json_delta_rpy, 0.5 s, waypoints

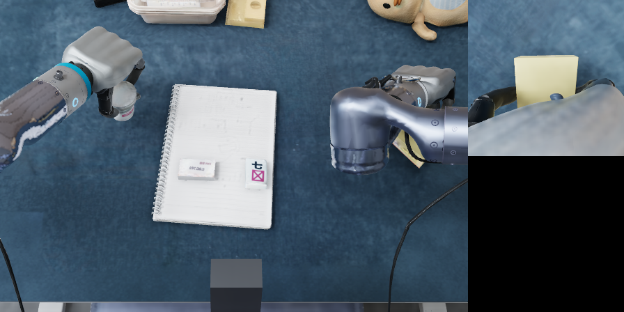R 409 -262 61, 0 0 -100, 71 -71 0, 63, tips 15 77 129, 17 127 151, -9 77 97, -18 85 78, -40 99 85. L 422 189 85, 0 0 -100, 94 -33 0, 44, tips -18 87 114, -4 126 140, 9 86 83, 29 82 78, 45 94 67. Camera -2 1 705, 46 1 -89, 3 -100 1

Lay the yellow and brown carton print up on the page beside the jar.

{"right": {"position": {"x": 0.3, "y": 0.1, "z": 0.6}, "grip": 0.19}, "left": {"position": {"x": 0.8, "y": -156.4, "z": 15.4}, "rotation": {"roll": -0.3, "pitch": 0.4, "yaw": -32.2}, "grip": 0.00}}
